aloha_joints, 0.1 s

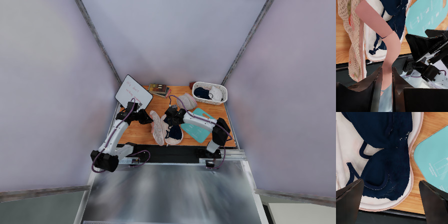R joints 56 95 75 -51 19 38, 224 -37 128, 44 7 -89, 25 -97 5, 80. L joints -13 58 55 -53 27 -45, 202 155 212, 39 -55 -74, 26 -70 66, 10. Camera -172 14 967, 51 2 -86, 2 -100 -1
[-0.230, 1.015, 0.966, -0.918, 0.463, -0.794, 0.12, 0.981, 1.666, 1.313, -0.895, 0.331, 0.665, 0.94]

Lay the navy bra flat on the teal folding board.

[-0.230, 1.015, 0.966, -0.918, 0.463, -0.794, 0.09, 0.972, 1.665, 1.316, -0.873, 0.287, 0.664, 0.95]
